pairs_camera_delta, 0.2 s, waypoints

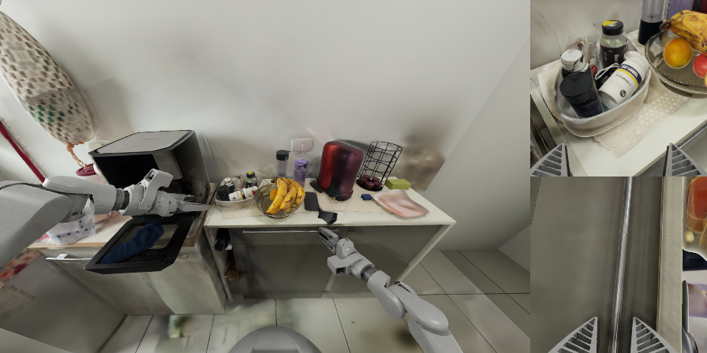R 279 275 753, -32 -26 91, -10 -95 -31, 26. L -268 105 615, 45 18 88, 82 32 -48, 85. Base. Camera 605, -2 -85 -53

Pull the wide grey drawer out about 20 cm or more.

R: position x=+0 y=+0 z=+1 rotation rx=+0.0 ry=+0.0 rz=+0.0 grip=+1 | L: position x=+9 y=-4 z=+8 rotation rx=-0.8 ry=+1.0 rz=+1.5 grip=-1
